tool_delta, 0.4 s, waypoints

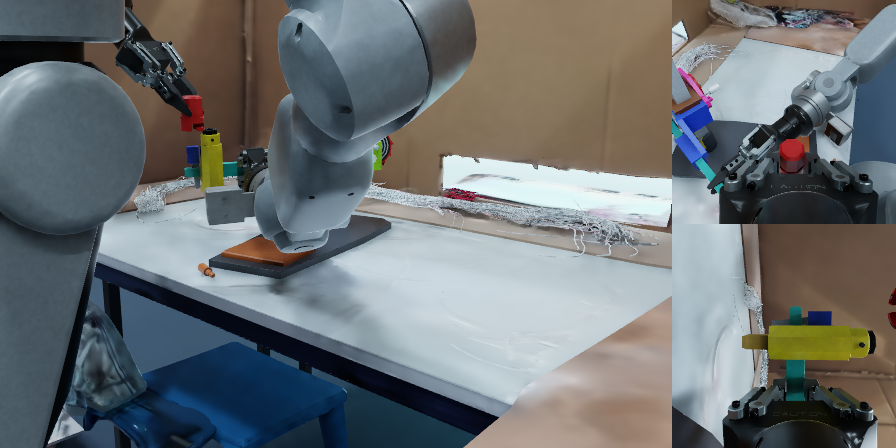R -144 171 1048, -34 -1 94, -2 -100 -2, 20. L -194 74 948, 65 70 -31, -43 0 -90, 27. Camera 272, 0 24 97, 100 -1 0

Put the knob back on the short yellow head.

R500500500500500500480 L503454488503500500473
